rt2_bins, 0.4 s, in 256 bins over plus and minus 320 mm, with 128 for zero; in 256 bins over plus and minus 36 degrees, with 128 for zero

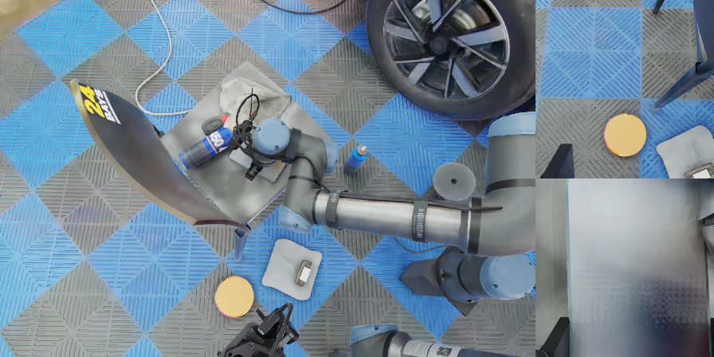R 667 -23 440, 19 -4 -98, 21 -97 9, 80. L 370 299 756, 49 3 -87, 3 -100 -2, 88. Camera 400 207 1383, 22 -21 -95, -70 -72 0

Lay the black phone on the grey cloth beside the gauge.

0 114 125 143 128 128 128 138 128 128 128 128 128 128 0
